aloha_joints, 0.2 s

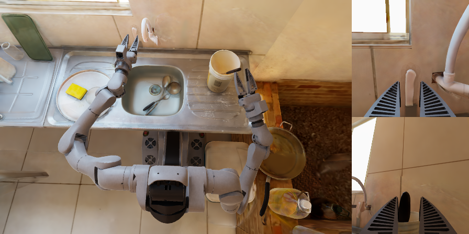R joints -109 -13 38 -133 42 -11 37, 504 -325 606, 86 36 36, 38 -92 0, 49. L joints 58 60 24 -120 -72 22 35, 745 242 550, 99 -10 -9, -10 -99 0, 44. Camera -16 -23 1402, 34 1 -94, 4 -100 0
[1.005, 1.039, 0.425, -2.096, -1.252, 0.387, 0.612, 0.37, -1.903, -0.222, 0.671, -2.326, 0.729, -0.190, 0.641, 0.41]

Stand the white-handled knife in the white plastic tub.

[0.918, 0.967, 0.486, -1.993, -1.201, 0.402, 0.568, 0.37, -2.038, -0.222, 0.881, -2.401, 0.864, -0.277, 0.699, 0.43]
